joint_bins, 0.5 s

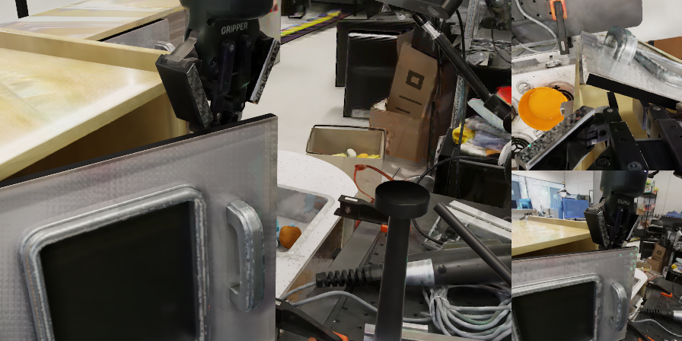R joints 15 -20 14 -152 8 138 28, 364 210 406, 7 7 -100, 7 100 7, 22. Camera 90 635 626, 43 -79 -44, -88 -48 0

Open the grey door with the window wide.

151 104 129 107 161 130 126 64
